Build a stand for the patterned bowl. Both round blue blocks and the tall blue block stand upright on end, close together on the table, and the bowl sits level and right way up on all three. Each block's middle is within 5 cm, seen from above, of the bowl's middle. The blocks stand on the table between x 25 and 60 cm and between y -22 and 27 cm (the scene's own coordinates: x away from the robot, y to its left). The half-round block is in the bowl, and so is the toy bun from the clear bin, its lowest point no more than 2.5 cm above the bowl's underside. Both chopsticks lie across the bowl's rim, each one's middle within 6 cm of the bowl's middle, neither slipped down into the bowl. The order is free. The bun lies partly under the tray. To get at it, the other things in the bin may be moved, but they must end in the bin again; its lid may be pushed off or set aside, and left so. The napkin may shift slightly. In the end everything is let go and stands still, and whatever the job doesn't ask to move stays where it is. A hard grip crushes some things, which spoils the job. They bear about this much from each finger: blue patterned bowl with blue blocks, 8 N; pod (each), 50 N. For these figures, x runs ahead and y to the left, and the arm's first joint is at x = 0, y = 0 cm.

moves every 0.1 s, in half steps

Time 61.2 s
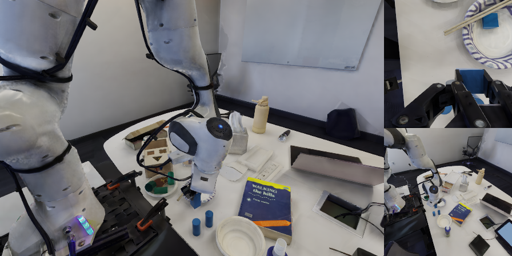C527 R501637378481594529583500556029e471471356

R490560491
R503556497
R512554501
R512550503
R510544503
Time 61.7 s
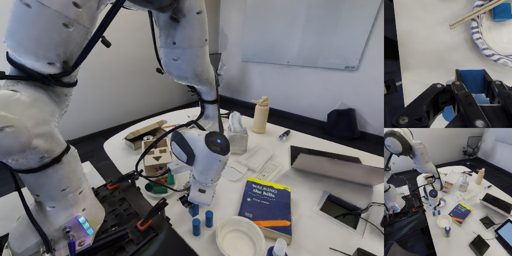C527 R501645376480594529584501554029e478477357

R510538503
R507530504
R507526504e519524505
R505524505e517522505
R503526505
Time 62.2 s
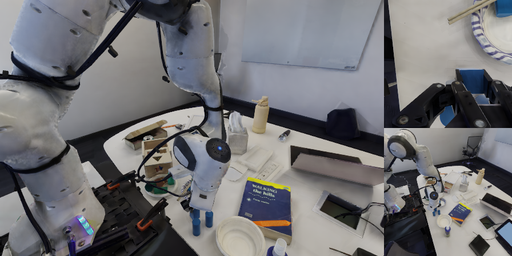C527 R501650376480594529584501554029e482482357

R503522503
R501518502
R503512503
R503508503
R503506503
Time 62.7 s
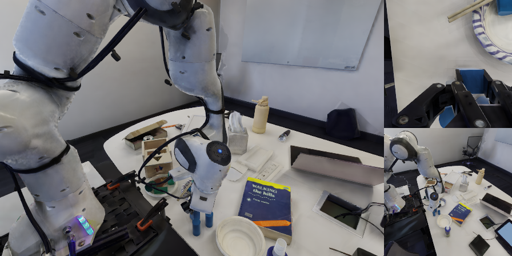C527 R502652376480594529584501554029e483483357

R501506502
R499506504
R499504504
hold
hold
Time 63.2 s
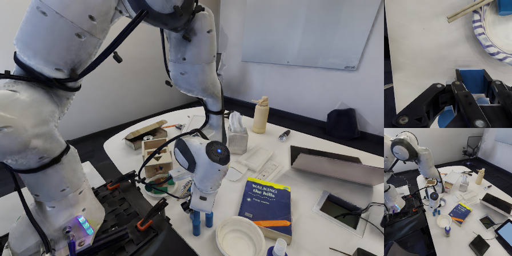C527 R501653377481594529584501555029e484484358

hold
hold
hold
hold
hold
hold
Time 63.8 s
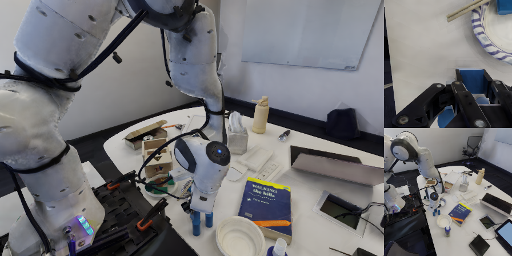C527 R502653377481594529584501554029e484484357

R500500500500500500514
R500500500500500500514
R500500500500500500514
R500500500500500500507
hold
